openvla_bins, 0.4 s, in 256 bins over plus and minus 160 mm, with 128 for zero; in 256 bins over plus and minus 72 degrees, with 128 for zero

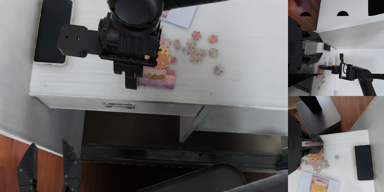R -22 -43 808, 1 25 97, 15 -96 25, 14. L -171 96 651, -14 -86 49, 99 -13 6, 50. Camera 797, 0 -25 -97

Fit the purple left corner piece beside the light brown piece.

168 127 116 128 128 128 164 128 128 128 128 128 128 118
